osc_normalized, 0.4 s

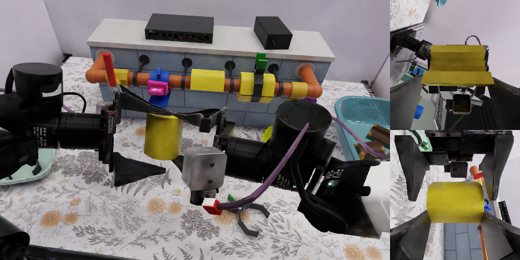R 184 54 211, 19 98 -7, 50 -3 87, 70. L 168 78 217, 31 -92 -23, 50 -5 86, 92. Camera -113 2 519, 72 5 -69, 11 -99 4

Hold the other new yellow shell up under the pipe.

[0.000, 0.000, 0.000, 0.000, 0.000, 0.000, 0.37, -0.002, 0.000, -0.006, 0.002, 0.000, -0.001, -1.00]
